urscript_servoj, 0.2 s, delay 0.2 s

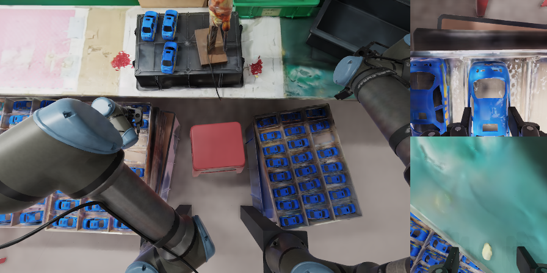R joints -101 -125 -90 -56 89 -53, 618 -487 18, 0 0 -100, 66 -75 0, 64. L joints -54 -138 -114 -14 88 126, 531 434 -179, 6 0 -100, -100 1 -6, 43. Camera 292 58 758, 18 2 -98, 1 -100 -2
servoj([-1.7653, -2.1828, -1.5756, -0.9816, 1.5602, -0.9167]) # right
rq_move(70) # right
servoj([-0.9409, -2.4022, -1.9941, -0.2407, 1.5405, 2.2029]) # left
rq_move(131) # left

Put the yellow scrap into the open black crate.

servoj([-1.7656, -2.1865, -1.5823, -0.9713, 1.5601, -0.9171]) # right
rq_move(185) # right
servoj([-0.8476, -2.1493, -2.2101, -0.1375, 1.4090, 2.2901]) # left
rq_move(248) # left
